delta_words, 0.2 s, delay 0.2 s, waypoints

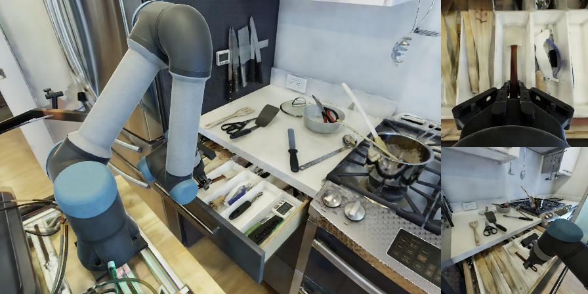R -81 716 760, 22 95 22, 69 0 -73, 17. Camera 618, -1 58 82, 100 2 0

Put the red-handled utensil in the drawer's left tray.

R down 12 tipaway 2 tipright 2 open 12
